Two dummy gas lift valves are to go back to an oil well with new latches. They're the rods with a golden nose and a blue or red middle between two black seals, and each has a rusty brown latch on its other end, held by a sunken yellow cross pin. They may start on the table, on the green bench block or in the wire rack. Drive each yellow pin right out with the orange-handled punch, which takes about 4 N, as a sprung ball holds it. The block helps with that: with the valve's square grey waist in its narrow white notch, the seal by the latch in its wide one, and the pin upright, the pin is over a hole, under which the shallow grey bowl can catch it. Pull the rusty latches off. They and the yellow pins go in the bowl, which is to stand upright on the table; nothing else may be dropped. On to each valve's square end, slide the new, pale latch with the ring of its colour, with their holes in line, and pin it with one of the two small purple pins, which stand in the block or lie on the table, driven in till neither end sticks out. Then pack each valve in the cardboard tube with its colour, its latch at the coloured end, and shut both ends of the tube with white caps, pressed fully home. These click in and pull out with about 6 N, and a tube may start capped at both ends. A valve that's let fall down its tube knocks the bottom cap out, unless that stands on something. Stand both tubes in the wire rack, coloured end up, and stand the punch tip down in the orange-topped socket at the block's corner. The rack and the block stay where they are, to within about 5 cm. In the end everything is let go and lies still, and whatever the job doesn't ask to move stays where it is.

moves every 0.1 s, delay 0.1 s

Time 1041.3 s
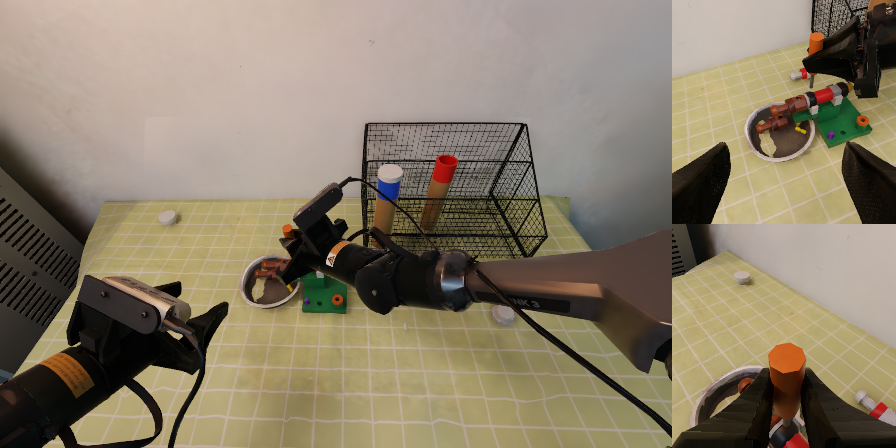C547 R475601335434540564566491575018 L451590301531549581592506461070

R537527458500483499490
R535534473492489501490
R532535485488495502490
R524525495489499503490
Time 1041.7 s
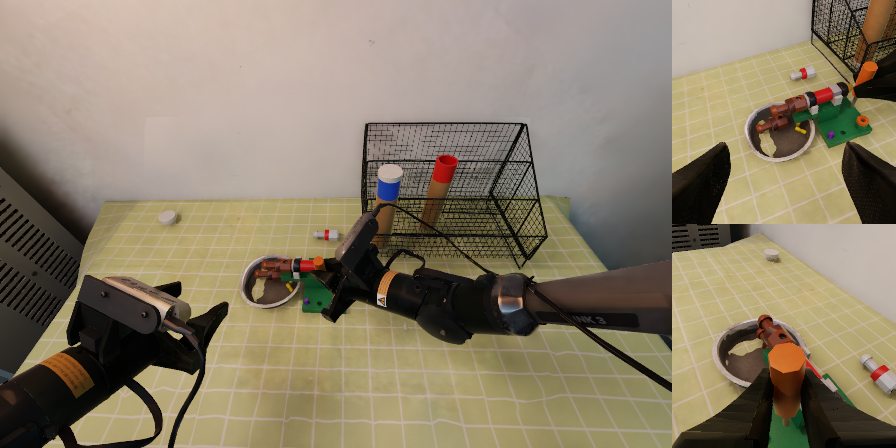C547 R488610325426542553554490584018 L451590301531549581592506461070

R517520498491500503490
R509513498494500502490
R504508496497499501490
R501505496
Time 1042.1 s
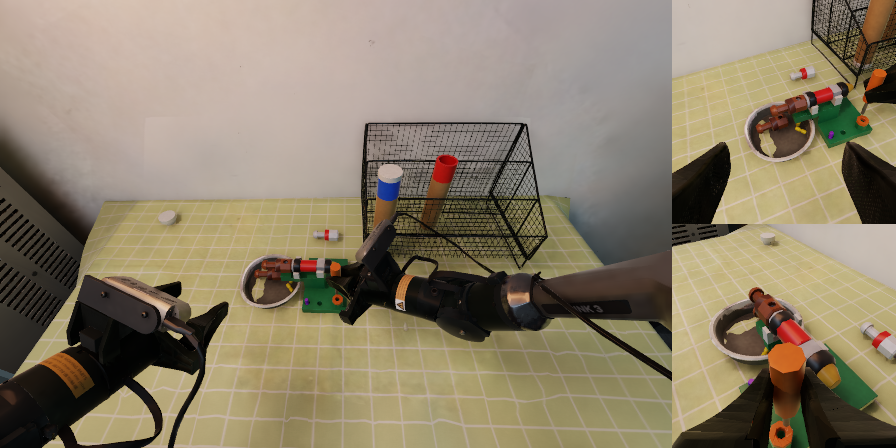C547 R494615325426545550556499583018 L451590301531549581592506461070

R501504496
R501504496
R501504496
R501504497
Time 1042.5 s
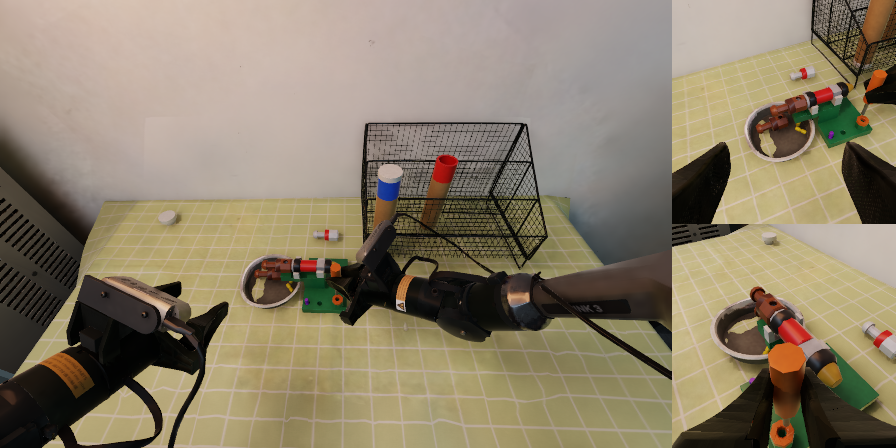C547 R494615325425544550555499584018 L451590301531549581592506461070

R501503498
hold
hold
hold
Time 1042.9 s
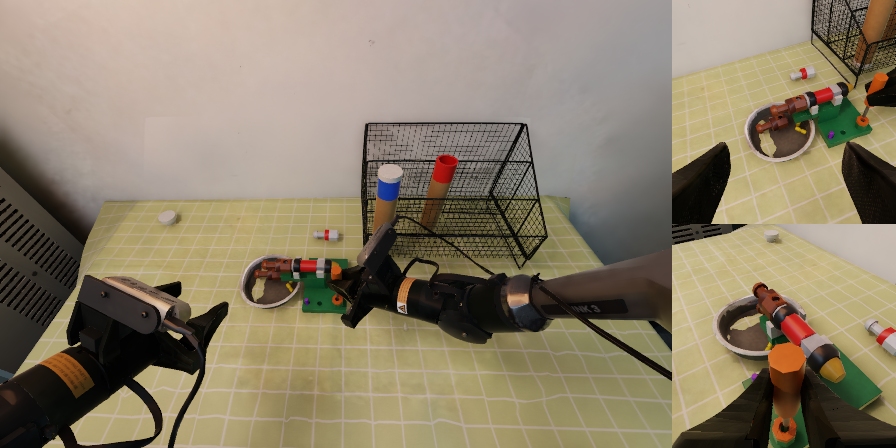C547 R494616324425545549554499584018 L451590301531549581592506461070

R500502499
R499505498
R499504498
R499502498
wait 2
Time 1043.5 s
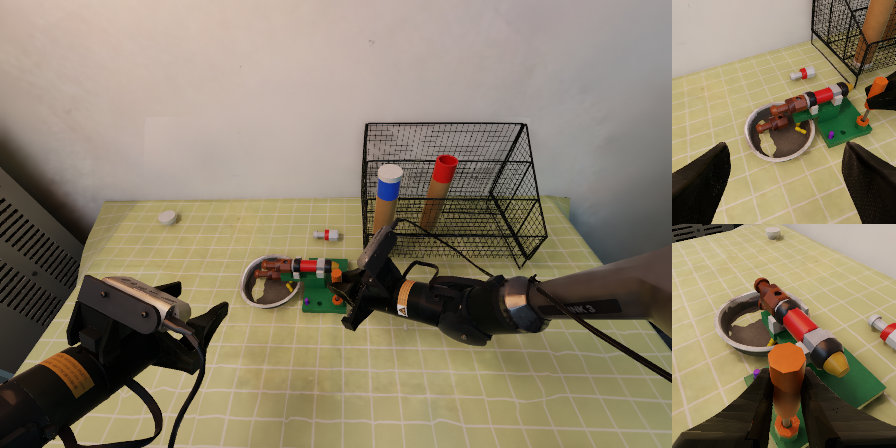C547 R494617323425545548554500584018 L451590301531549581592506461070

hold
R500498502
R500498503
R500498502
R500498502
R499498501
R499498501
R499498502
R499498501
R499498501
R500498502
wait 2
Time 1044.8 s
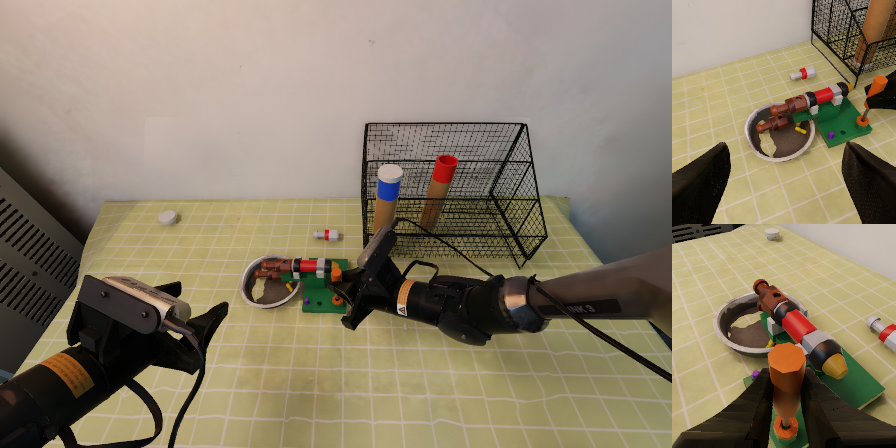C547 R494617324425545549554500584017 L451590301531549581592506461070

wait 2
R501504500
R501506500
R500508500
R500510500
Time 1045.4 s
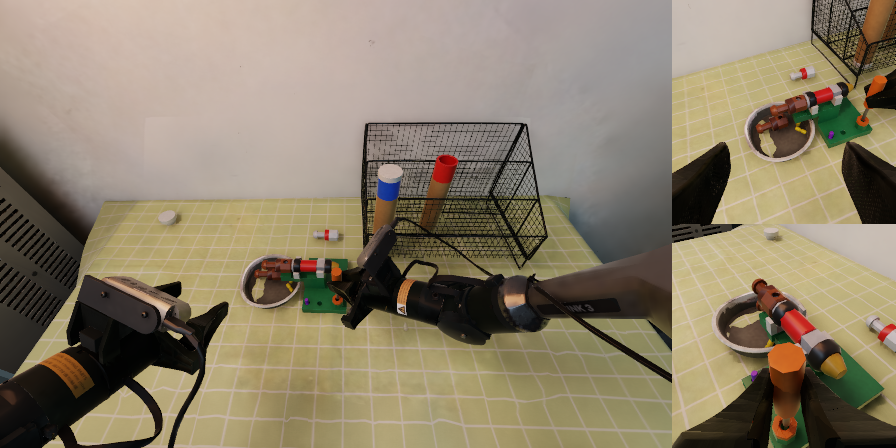C547 R494617324425545549554500584017 L451590301531549581592506461070

R500508499
R500505499
R501503500
R501502500
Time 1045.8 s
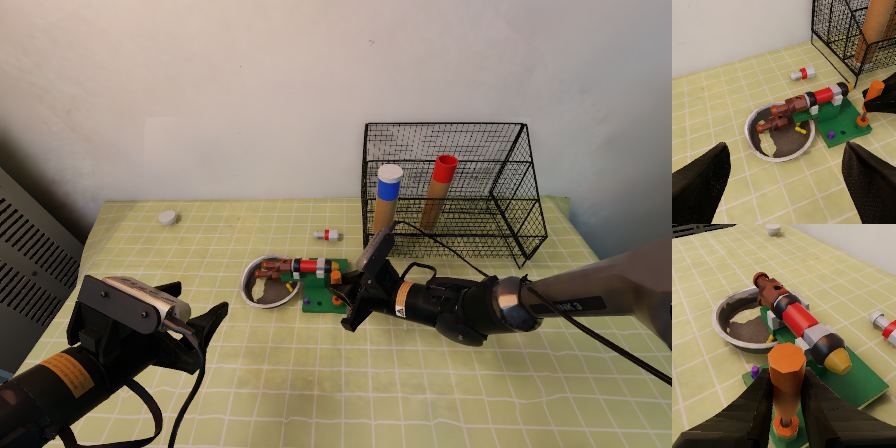C547 R494619324425545548554500584017 L451590301531549581592506461070

R501502500
R501502500
R501502500
hold
hold
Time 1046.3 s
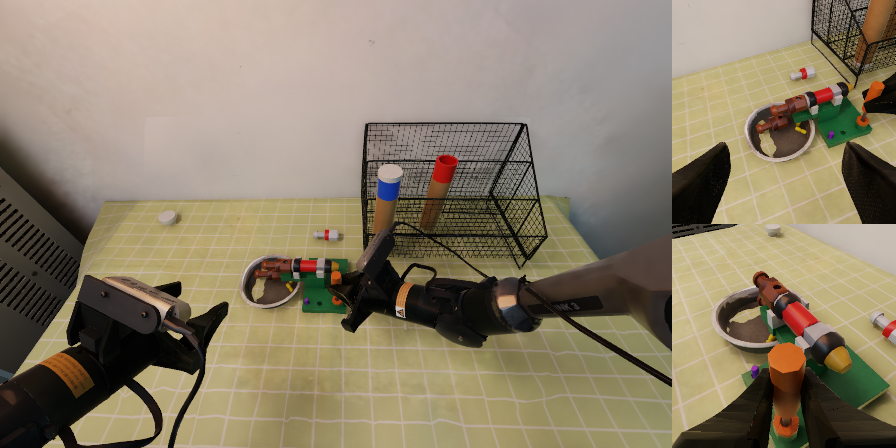C547 R494620324425545548554500584017 L451590301531549581592506461070

hold
hold
R501506500
R501511500
R500515500
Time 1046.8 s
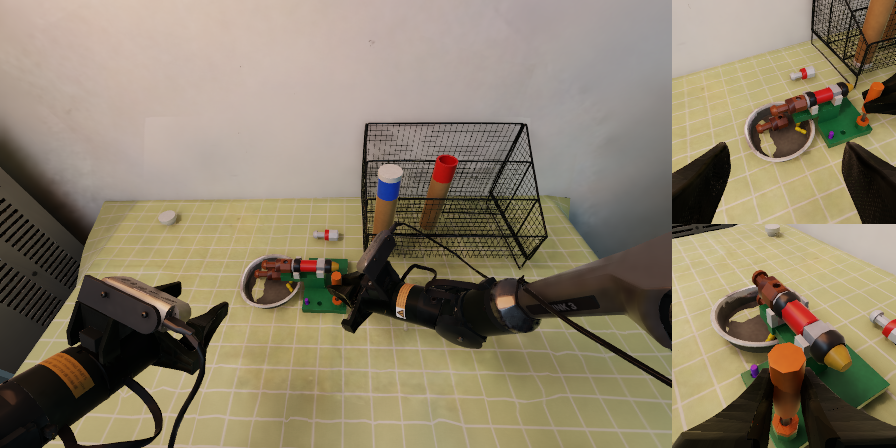C547 R494621324425545548554500584017 L451590301531549581592506461070

R500515500
R500510500
R500505500
hold
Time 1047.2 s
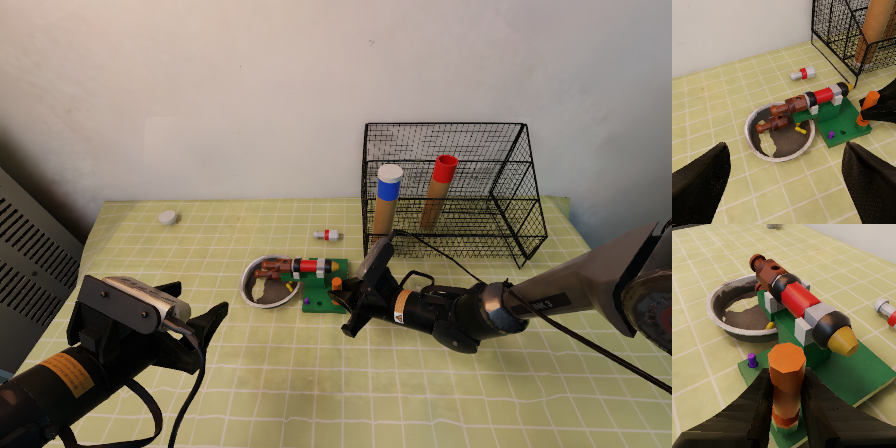C547 R494625324425545548554500584017 L451590301531549581592506461070

hold
hold
R501500500500500500514 L502498507496503508500
R501500500500500500512 L504495514492507516500
R511493493500500500509 L508496525486514527491
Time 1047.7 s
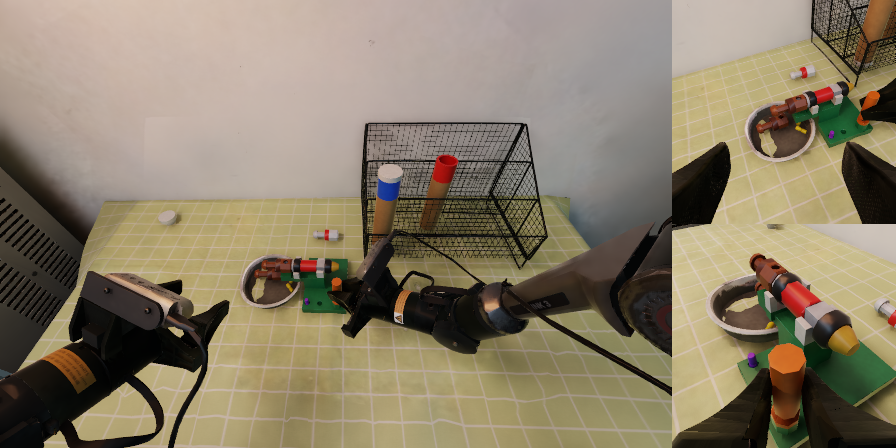C547 R494625324425544549554500584024 L452589302530552580591509460070

R522487485 L511499532482519533491
R531470485502503498507 L515506536479524533489
R534456489505506498507 L515512538477527531494
R536446491506509497514 L515520539476532528491
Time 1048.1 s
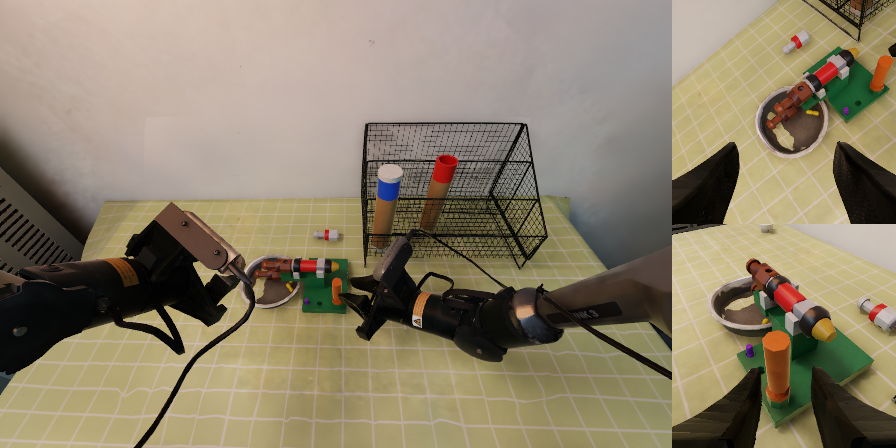C547 R501618321426544552557498582033 L456588314523574563573529438057

R539443490505512496511 L516525539475534525493
R543447486503514497516 L516534537475537519494
R546452481501514498512 L515538534475538515500
R546461472499512500516 L512540527476536509500
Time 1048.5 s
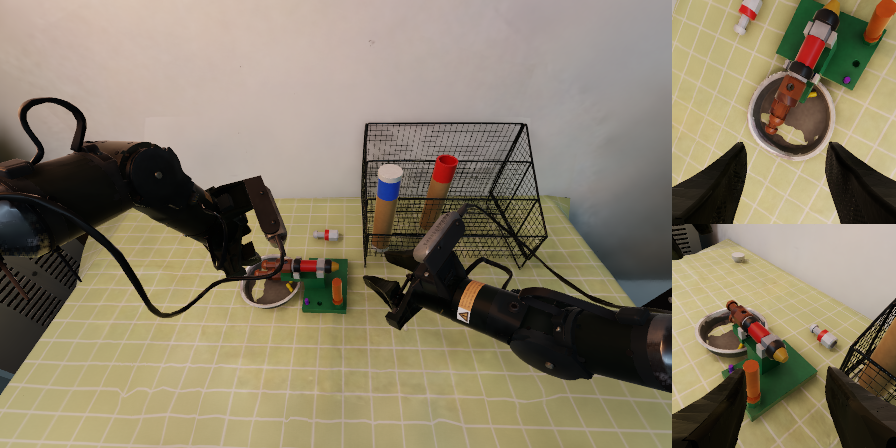C547 R514597318435539565567491573053 L462597328517593532535525409048

R546467467497511502511 L510538521478533506500
R543477462496509503508 L506530512483525502500
R541483458495507504500 L504523507487519500500
R534492460494504504500 L502513500491511499500
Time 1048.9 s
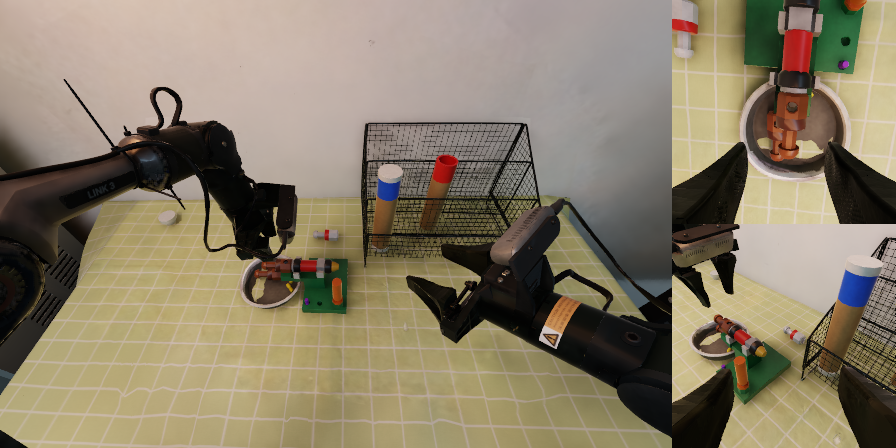C547 R529584308442536573577494564068 L465609337516598506500506400048

R528498463494502504500 L501505497494506499500
R519502471494501503500 L500501495496502499500
R513504477495500502500 L500500496497501499500
R507505486496500501500 L500500496
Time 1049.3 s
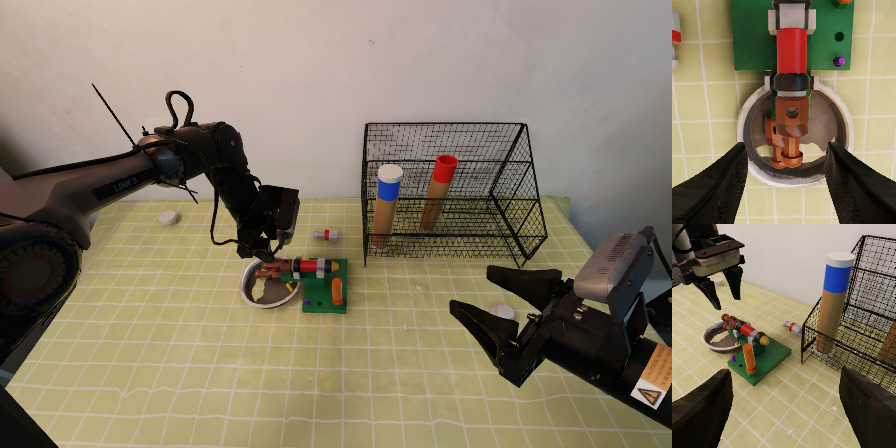C547 R538581297442535574579501561069 L465611338516599501494502400048

R503505492 L500500496
R501504496 L500500496
R500503497 L500500497
R501503497
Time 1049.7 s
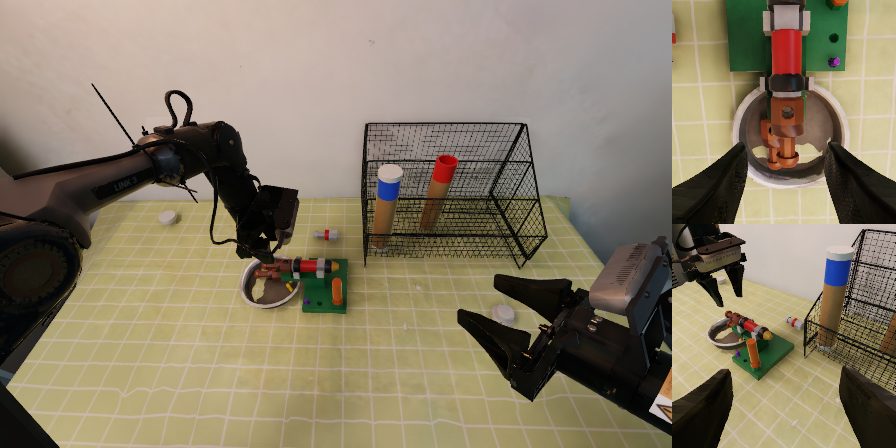C547 R539581295442535573579503561069 L465611337517599499493500400048

R501503497
R501503498
R500502499
hold
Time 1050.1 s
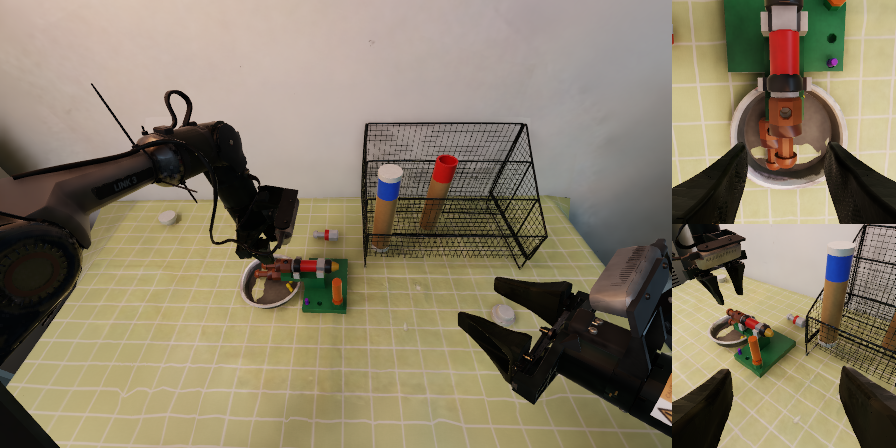C547 R539582294442536573579504561069 L465611337517598499493500400048

hold
hold
hold
L503513500501499500500
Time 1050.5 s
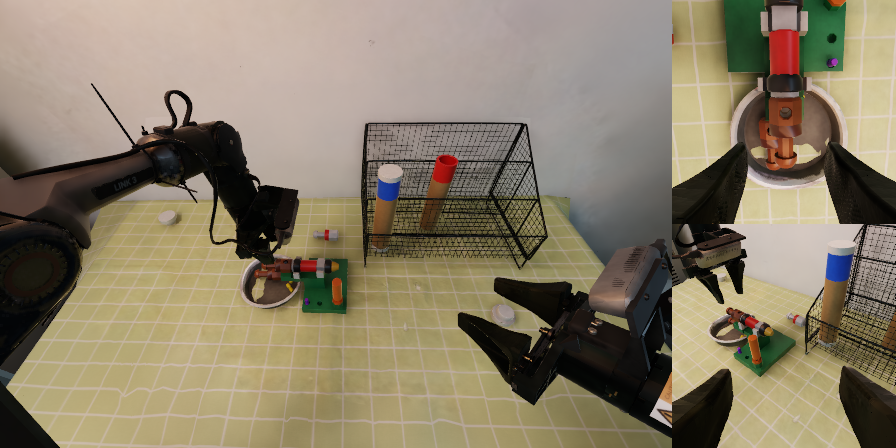C547 R539582294442536573579504561069 L465611337517598499493500400048

L506526500
L507534500502499500500
L508535502
L508528502
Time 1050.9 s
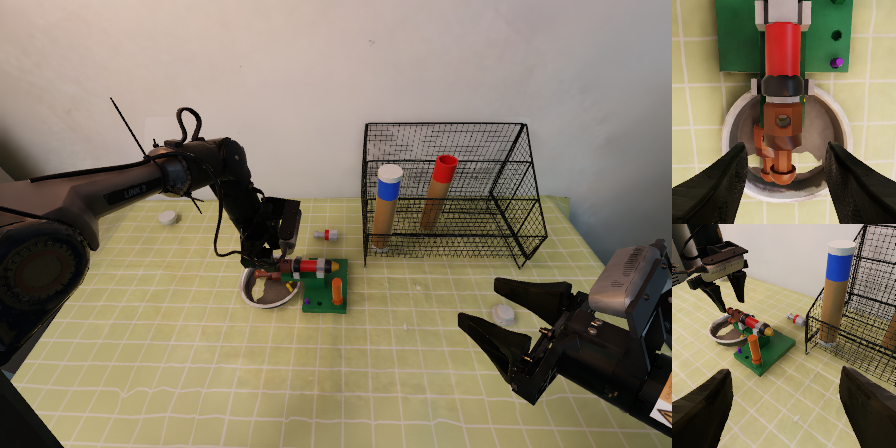C547 R539582294442536573579503561069 L466618337517599499495500400048

L507521502
L505512501501500500487
L503506500501500500487
L502503499501500500493
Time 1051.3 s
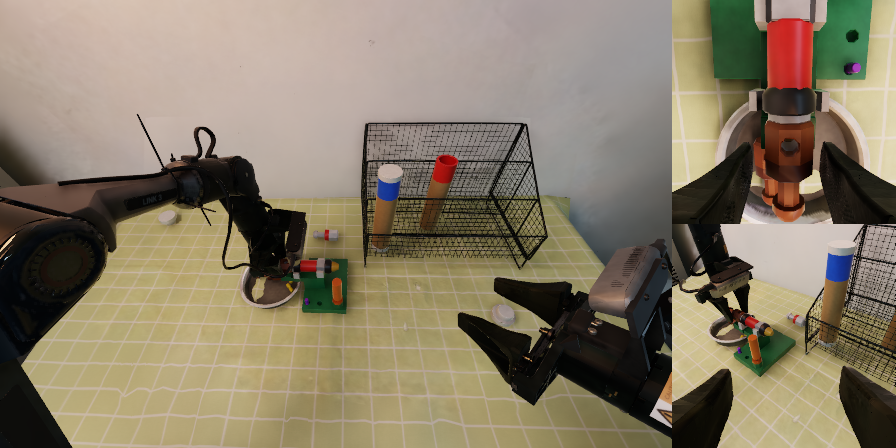C547 R539582294442536573579503561069 L467624337517598500495501400038

L502503499
L502502499
L502502500
L502501500500500500466
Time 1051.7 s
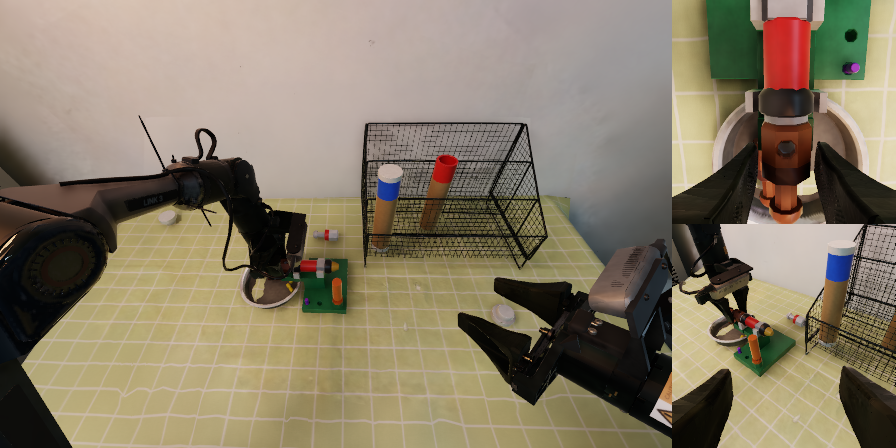C547 R539582294442536573579503561069 L467625337517599500495501400035

L501501500500500500466
L501500500500500500474
L501500500500501500474
L500500500500500500474
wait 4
L492500500500500500508
L484500500
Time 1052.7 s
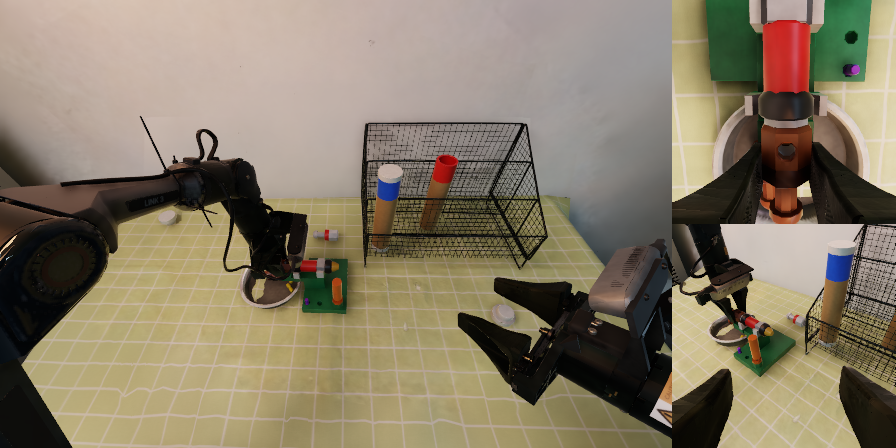C547 R539582294442536573579503561069 L468625337517599500494501400027

L479500500
L474499500
L473499501
L474499501
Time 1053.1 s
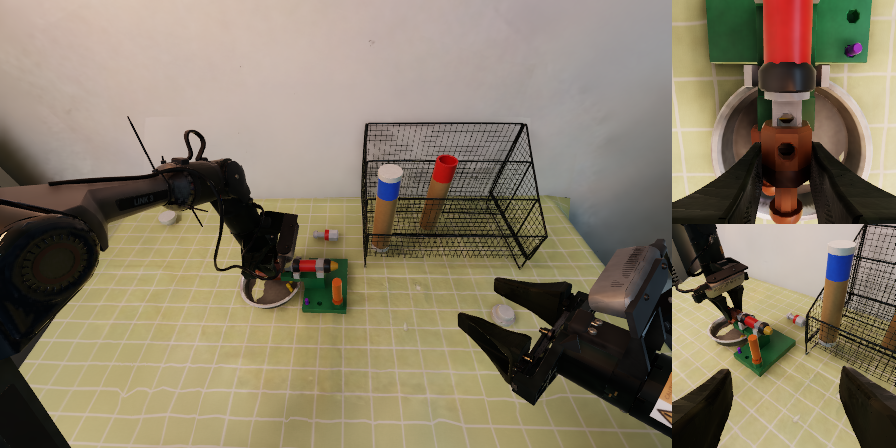C547 R539582294442536573579503561069 L463625337518598500494501400027

L482499500
L489497500
L498500492500508501500
L502504483500516501500
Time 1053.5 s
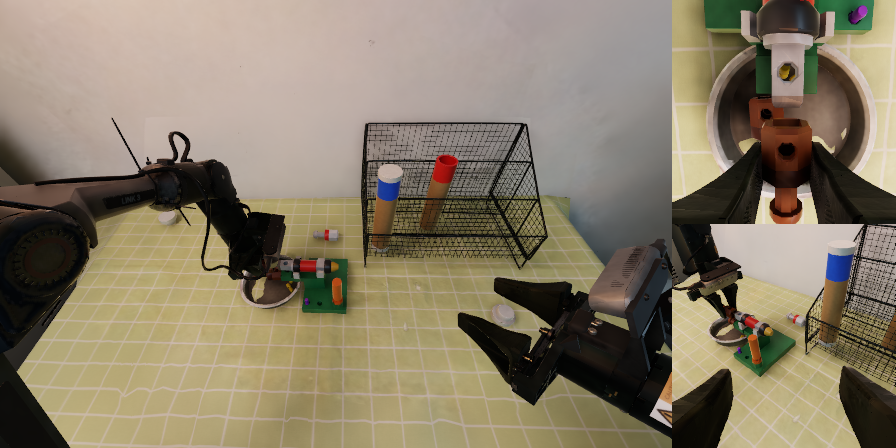C547 R539582294442536573579503561069 L458626337518598500494501400027

L503507478499521501500
L503507478500522502500
L502512486501516501500
L501516492501510500500
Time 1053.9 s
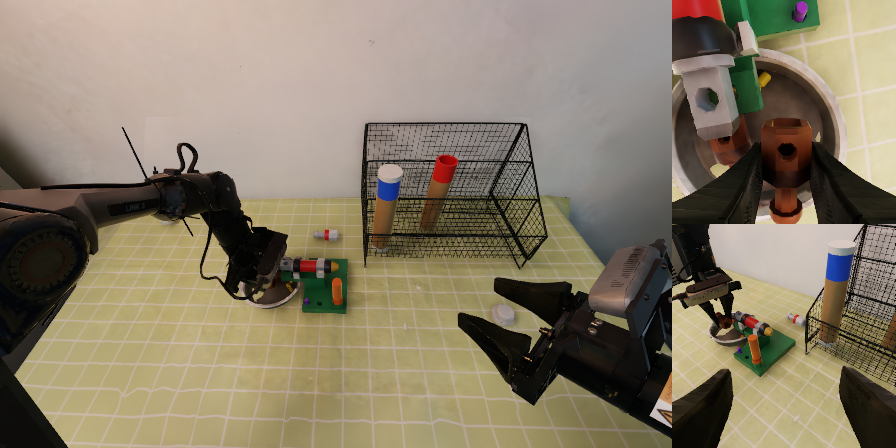C547 R539582294442536573579503561069 L459630330516598494474498403027

L499518498501505500500
L499520500
L500514500
L500507500
